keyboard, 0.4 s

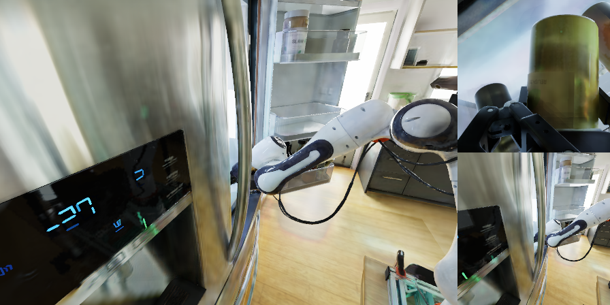R -44 503 702, -64 72 27, -71 -41 -57, 68. Camera 607, -1 43 90, 100 3 0

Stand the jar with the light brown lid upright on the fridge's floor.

> a14 f1 w6 i13 q9 j2 x41
